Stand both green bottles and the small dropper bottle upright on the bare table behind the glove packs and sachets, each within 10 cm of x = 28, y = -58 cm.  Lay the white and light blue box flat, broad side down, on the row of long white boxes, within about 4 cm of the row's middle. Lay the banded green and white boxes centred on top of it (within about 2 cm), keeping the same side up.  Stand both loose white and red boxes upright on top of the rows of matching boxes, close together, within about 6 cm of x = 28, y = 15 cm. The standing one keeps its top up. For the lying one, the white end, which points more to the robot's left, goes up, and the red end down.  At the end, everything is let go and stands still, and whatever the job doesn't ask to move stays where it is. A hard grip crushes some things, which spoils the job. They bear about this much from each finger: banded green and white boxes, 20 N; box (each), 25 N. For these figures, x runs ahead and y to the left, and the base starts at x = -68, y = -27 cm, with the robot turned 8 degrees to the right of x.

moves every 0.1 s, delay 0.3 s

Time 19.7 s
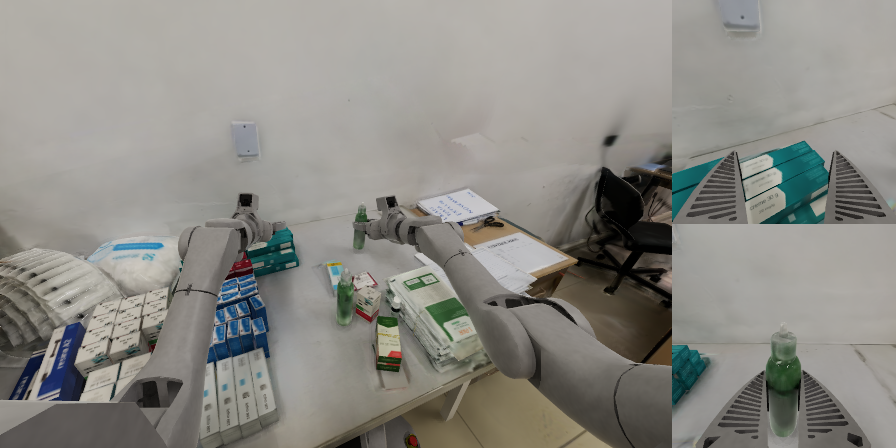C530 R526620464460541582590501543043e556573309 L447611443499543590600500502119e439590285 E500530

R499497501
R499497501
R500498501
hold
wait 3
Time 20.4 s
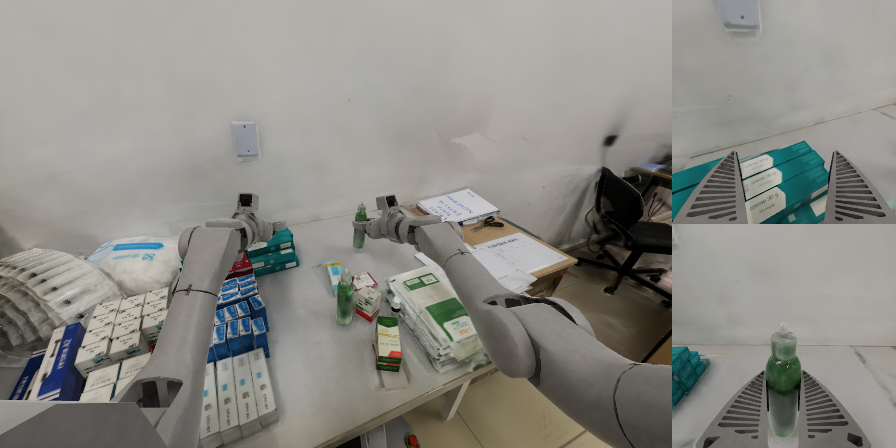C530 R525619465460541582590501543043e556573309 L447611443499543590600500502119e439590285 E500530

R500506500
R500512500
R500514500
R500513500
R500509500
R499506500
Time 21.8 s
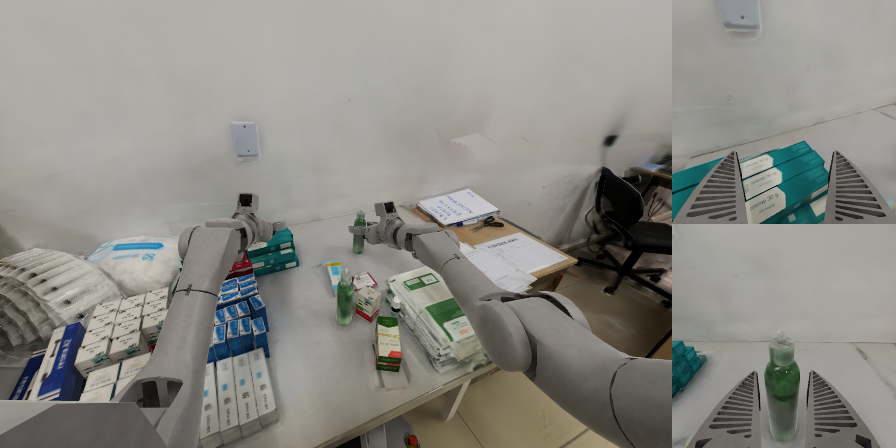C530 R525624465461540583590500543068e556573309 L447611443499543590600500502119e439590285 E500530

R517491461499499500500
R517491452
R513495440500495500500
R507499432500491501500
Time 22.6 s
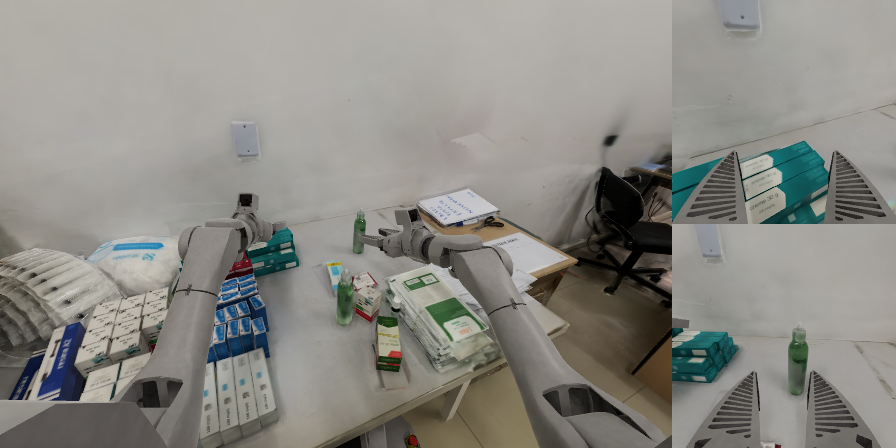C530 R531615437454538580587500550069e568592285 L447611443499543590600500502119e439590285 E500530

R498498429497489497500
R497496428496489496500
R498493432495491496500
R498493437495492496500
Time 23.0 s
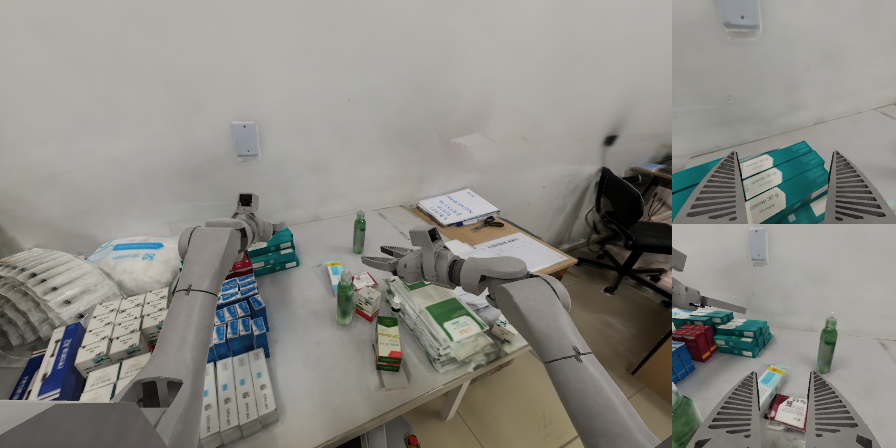C530 R530613406440538570576500565069e580597264 L447611443499543590600500502119e439590285 E500530

R497494446496493496500
R497496453496494496500
R495500464497495497500
R494504472498496498500
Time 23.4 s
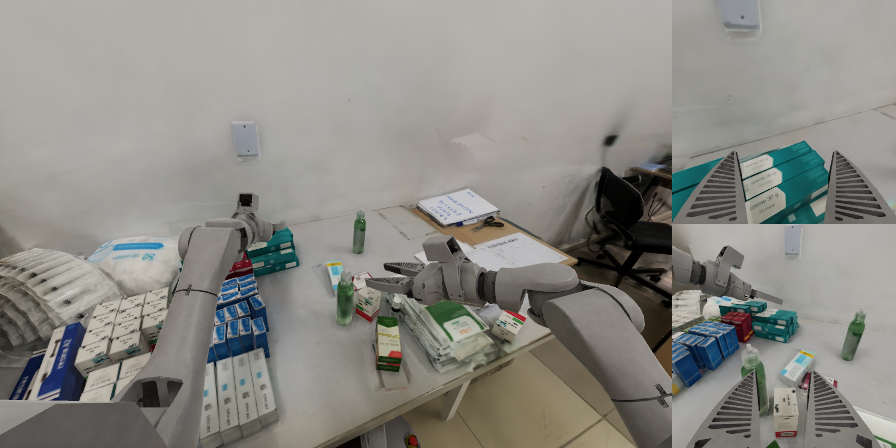C530 R529609381434545560567500574069e590595251 L447611443499543590600500502119e439590285 E500530

R493509487498497499500
R492512499
R495507503
R500501503
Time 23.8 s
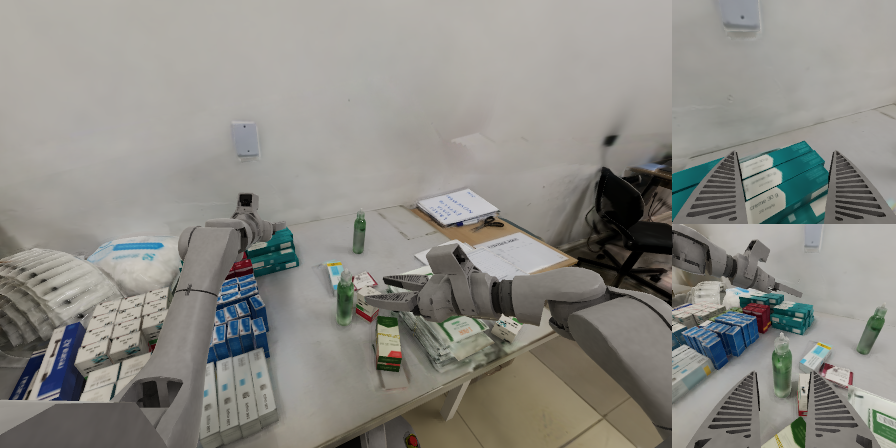C530 R527609368432549554562500579069e594594245 L447611443499543590600500502119e439590285 E500530

hold
hold
hold
R494506506
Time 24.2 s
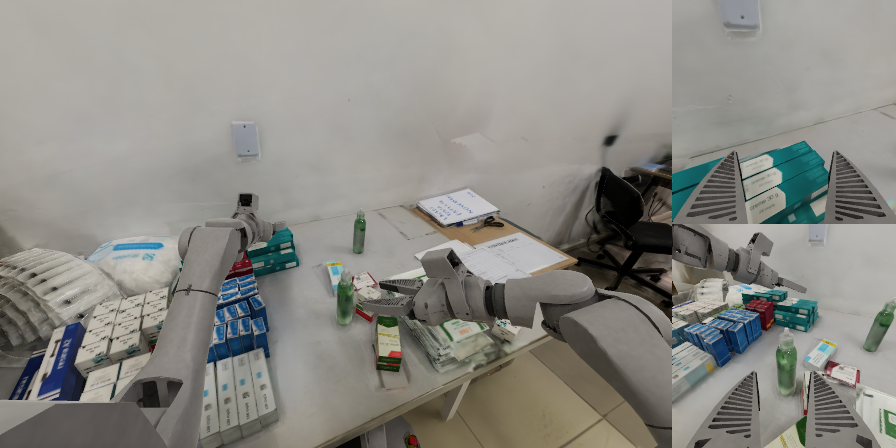C530 R525612368431550552561501579069e593594246 L447611443499543590600500502119e439590285 E500530

R488512510
R480516518501501500495
R474520524501501500495
R473518524500500500494
R476515524500500500494
R483510519501501501494
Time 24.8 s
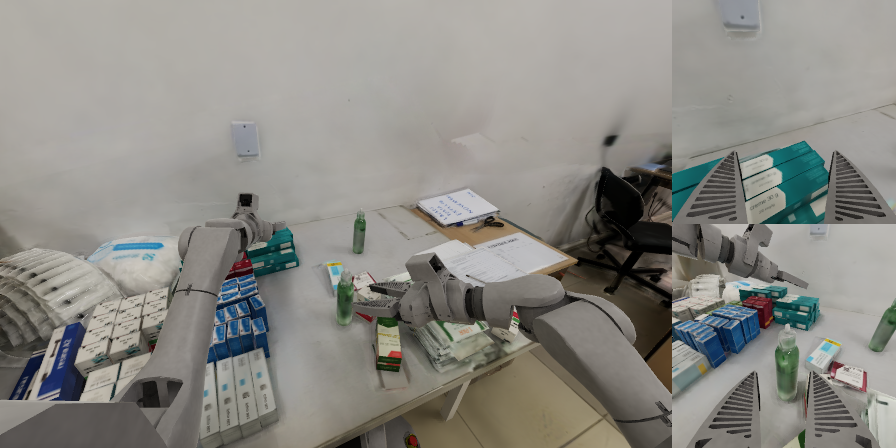C530 R519618373432550553561500579066e590595248 L447611443499543590600500502119e439590285 E500530

R488506514501501501494
R493503508500500500494
R496500505500500500494
R499500502500500500494
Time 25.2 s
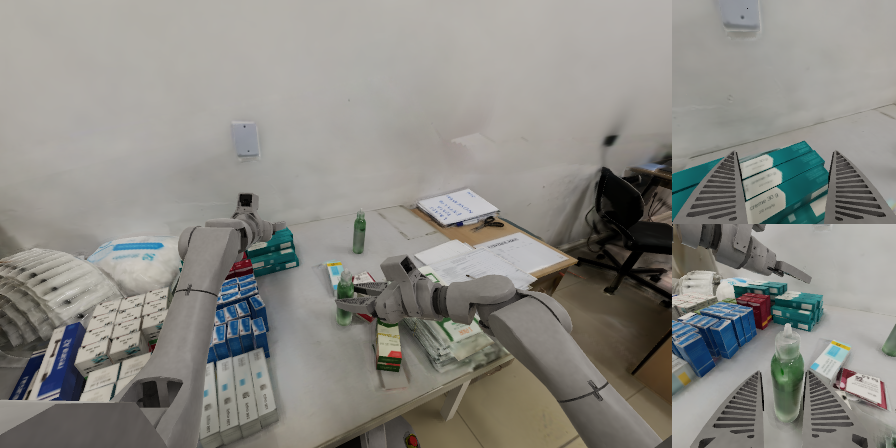C530 R510625380432550553561500579056e585597255 L447611443499543590600500502119e439590285 E500530

R500501500500500500494
R500500500500500500494
R500500500500500500494
R500494500500500500495 L503501497500501500500
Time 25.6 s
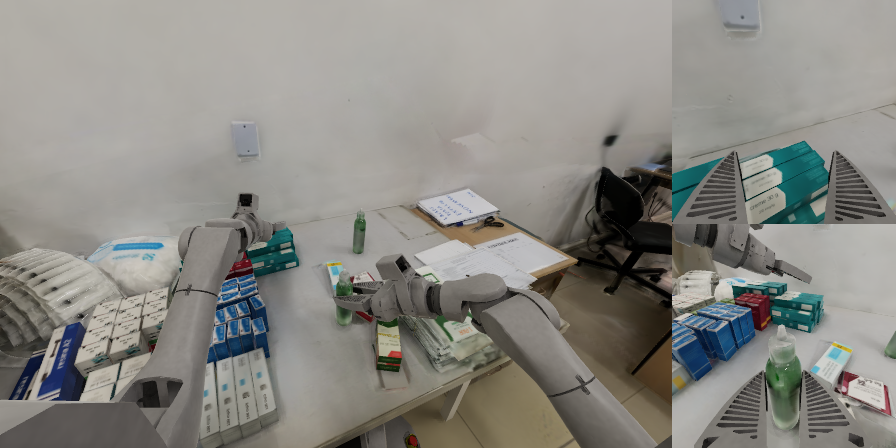C530 R508626382431550553561500579046e584597256 L447611443499543590600500502119e439590285 E500530

R499489500500500500495 L506503493500503500500
R499476501501500500507 L512507487499505500500
R499466501 L515511482498507500500
R499455503 L522512475498508500500
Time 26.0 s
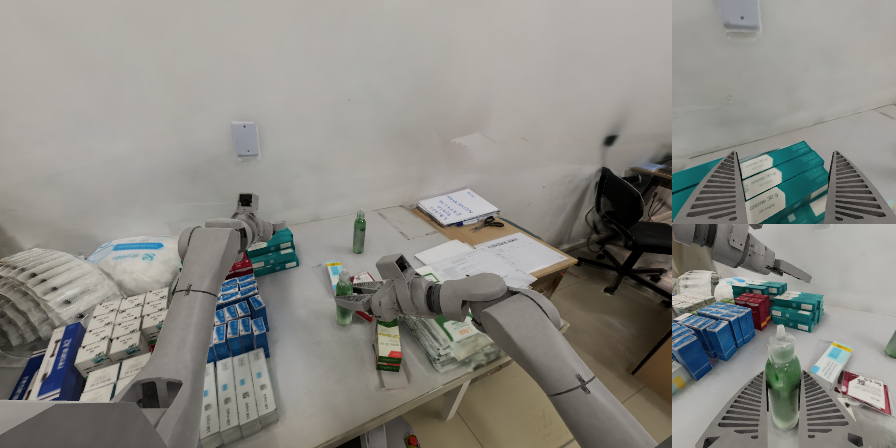C530 R509625382432550553561500579043e584597256 L447611443499543590600500501119e439590285 E500530

R499449503 L526511470498509500500
R501453511 L534510463497511500500
R503461518501501500500 L537509459497511500500
R508476531501503500500 L540508456497512500495
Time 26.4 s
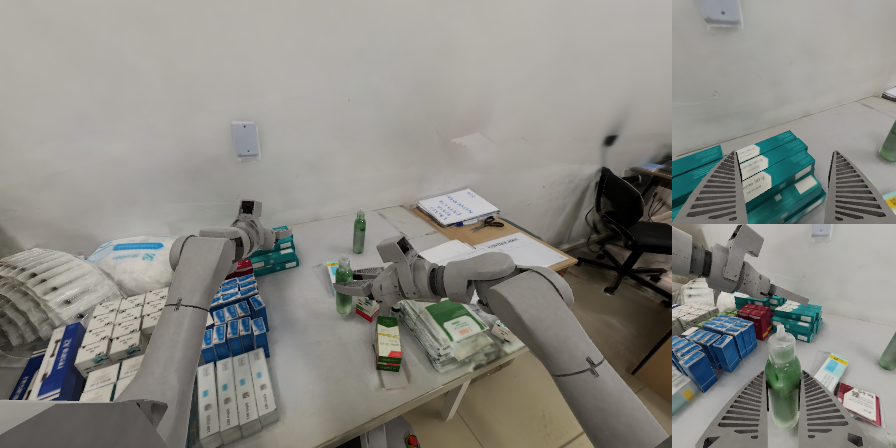C530 R508612382432551553561500579043e584596263 L454613436508544589600500491119e436592279 E500530

R510486539500503501500 L542508454497513501495
R514502548500503501500 L541507453497512501494
R515510554501504501500 L541506453497512500494
R520516559501506500500 L542506453497512500494
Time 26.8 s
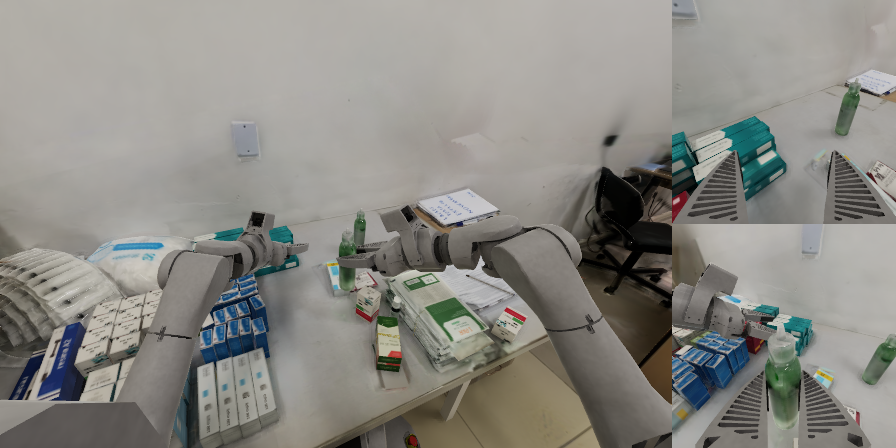C530 R510600389433551555563500578043e584594274 L468615422520547586597499477116e433594271 E500530

R524516563501508500500 L542506453498512501494
R529511564501510501500 L543506453498512501494
R531508563501512501500 L542506454497512501494
R534504561501514500500 L539506457497511501494
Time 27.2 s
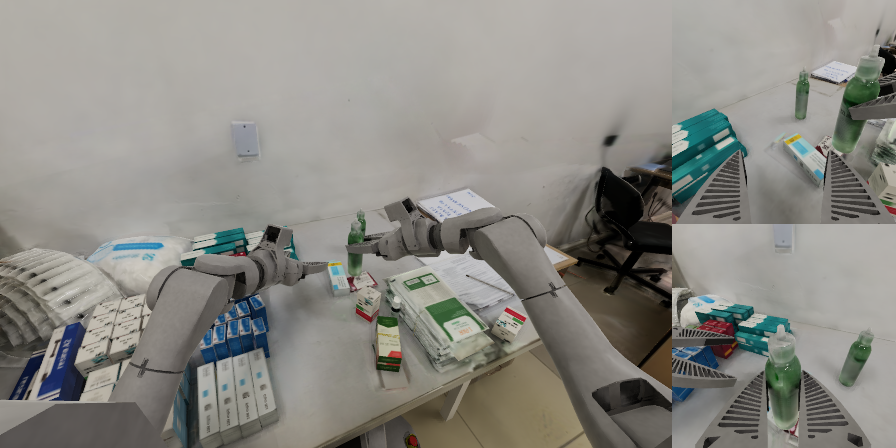C530 R518607413438551559569500572043e581590286 L487616402536550579591500459105e429595262 E500530

R535500560500514501500 L537506460498510501494
R534499556501513501500 L532506466498509501494
R534500553501513501500 L527506472498508501494
R526506541501509501500 L523507480499506501494
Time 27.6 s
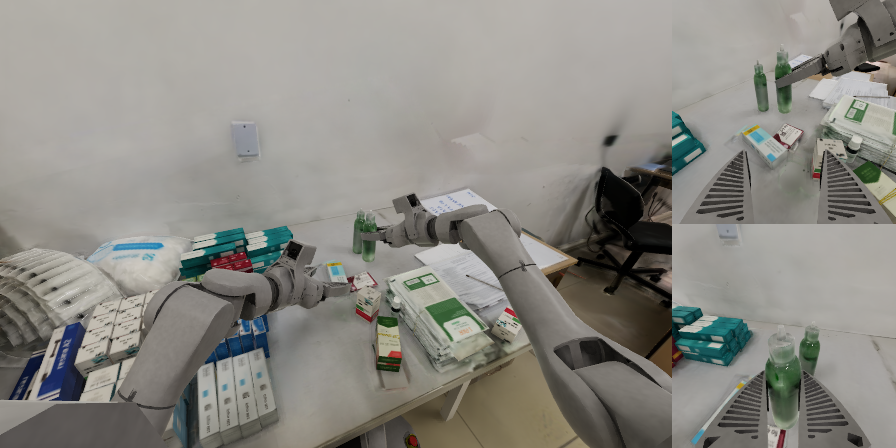C530 R531613438449551569581500559043e575584297 L504618385547552571584500445095e426595257 E500530

R520509533501505501500 L520509486499505500494
R515510523 L512510496500502500494
R510507517 L508512503
R503502509 L503508503
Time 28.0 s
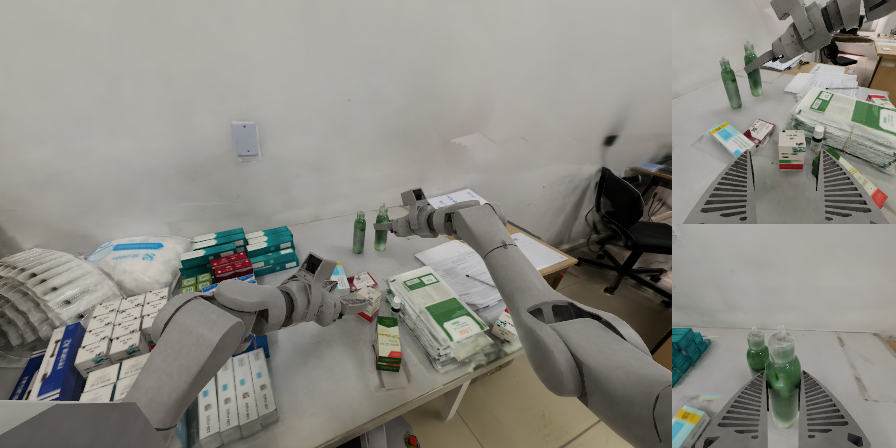C530 R544616456460551576589501546043e570576307 L515620376553554565577499437086e426595256 E500530

R499498503 L500503502
R498497501
R498498500
R498497500
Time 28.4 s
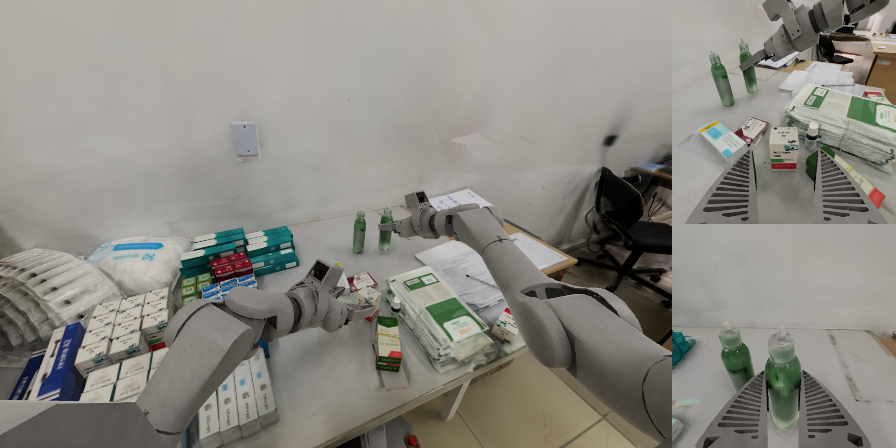C530 R548620462461551577590501545043e569572312 L518624375555554564577499436081e426595256 E500530

R498497501
R498499500
R499499500
hold
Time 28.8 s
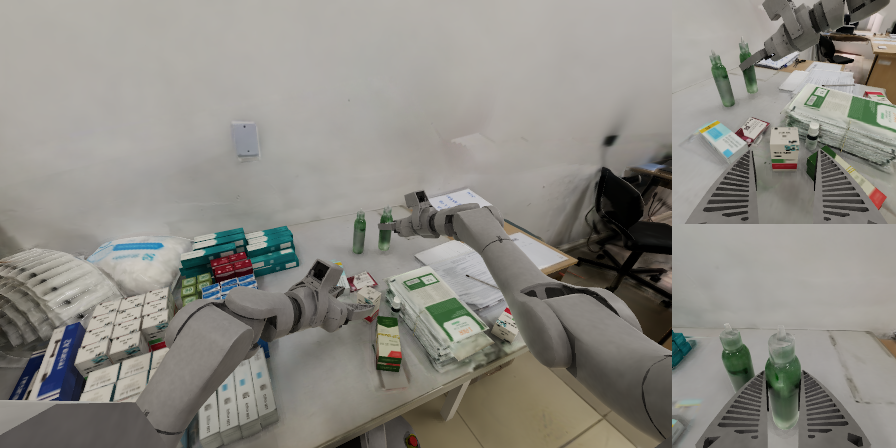C530 R548620462461550577589500545043e569572312 L518624376554554564577499436081e426595256 E500530

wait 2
R500505500 L503508503
R500511500 L505517506500501500500
R500515499 L510524512500501500495
R500514500 L514526517500501500495
R500510500 L516522520500501500494
R501506501 L515518521
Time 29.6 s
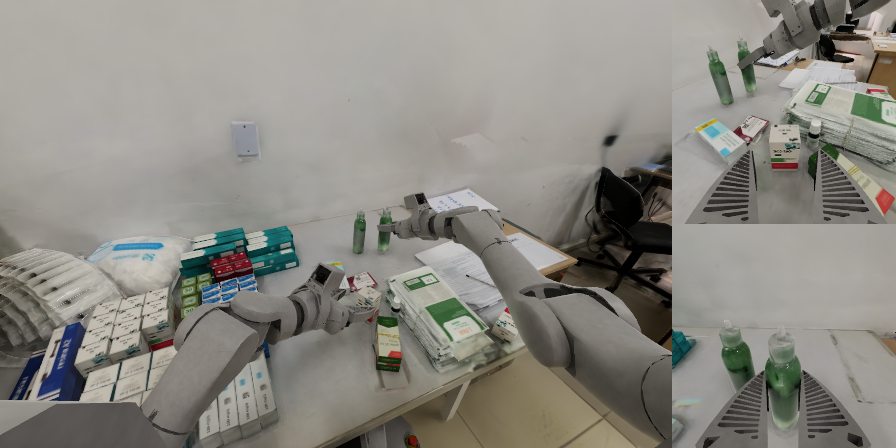C530 R547622462461550577589501545043e568571312 L520629377555554564576499435080e427595256 E500530

R501502501 L512511517500500500494
L508508512500500500494
R502500501500501499528 L504507505499500500494
R502501501500501499528 L502505501499500500495
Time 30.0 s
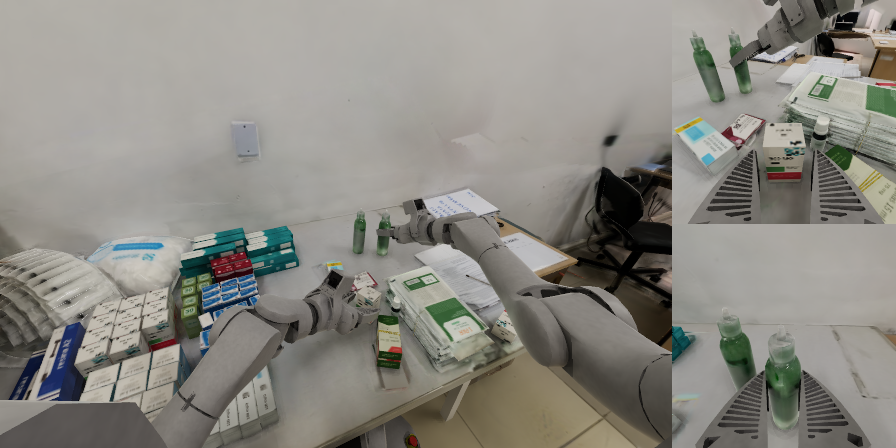C530 R547625461460550577589501545043e568571312 L526637385555554564576499435071e430595262 E500530

R503500496500500500516 L501504499499500500495
R504499493 L500504499
R508496487 L499503499
R510493484 L499503498
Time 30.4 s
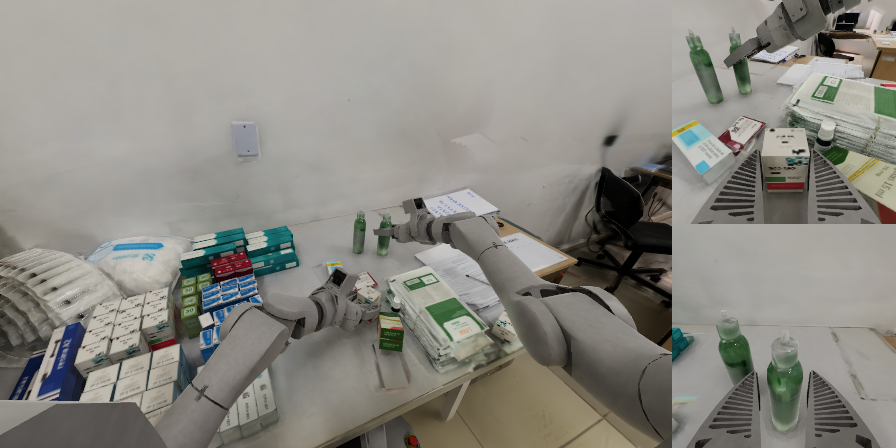C530 R547625462461549578589500545068e568572311 L528638387556554564576499435062e432595265 E500530

R513491478 L499503498499500501495
R515490474 L499503498499500501495
R522490469497500498500 L499503498500500500495
R528491467494499497500 L499502499500500500507
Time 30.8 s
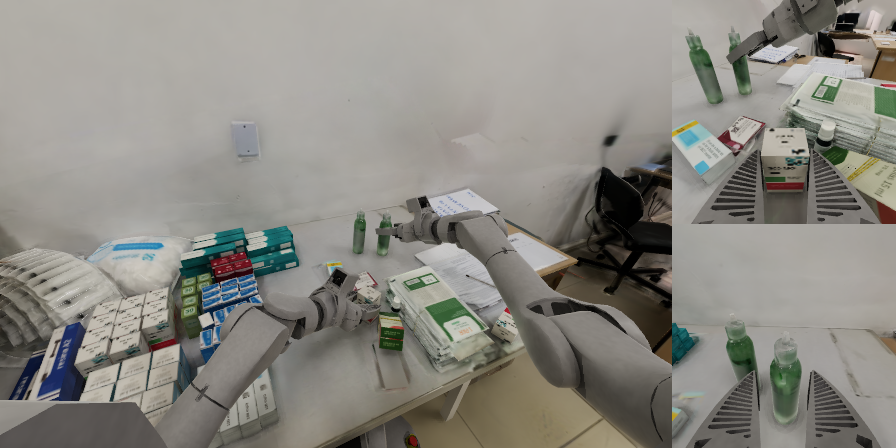C530 R549622458460549578589500545070e570575308 L528638388556553564576499435061e432595265 E500530

R537492468491497496500 L497498498
R544493470489495494500 L495492498
R548493475488494492500 L492480499
R550493479487494491500 L490470499
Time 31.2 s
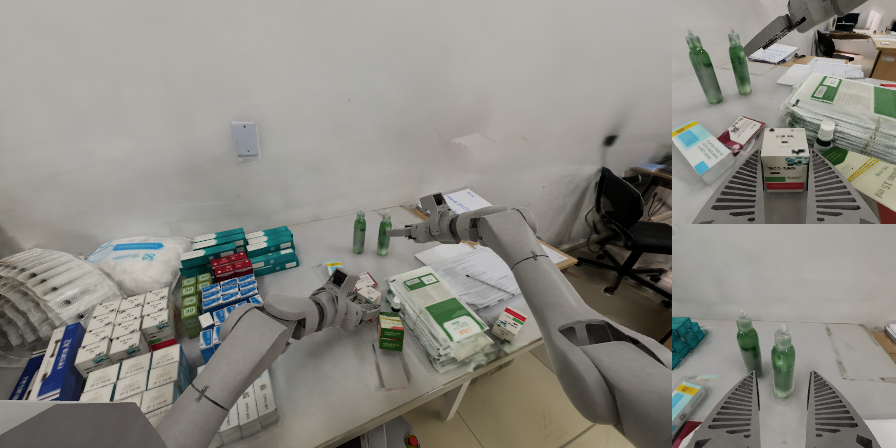C530 R557616446460554574588501547070e580580301 L528638387556554564576499435060e432595265 E500530

R554495479488495491500 L480463499
R555493479490495491500 L470461499
R552496474492495493500 L456462499
R550496471495496494500 L448464499
